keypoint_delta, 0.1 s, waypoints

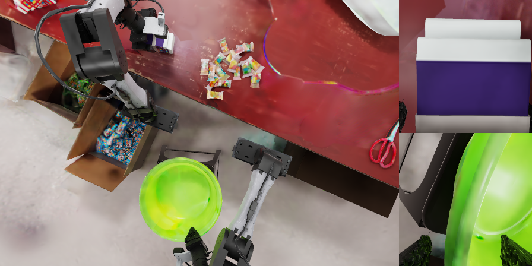R -45 997 -415, -18 90 40, -37 -44 82, 58. L -189 823 373, 34 94 -5, -14 0 -99, 94. Camera 865, -2 100 3, 100 2 0

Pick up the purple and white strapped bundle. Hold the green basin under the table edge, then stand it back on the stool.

R497520506499498508503500500 L504508497498498496501501496
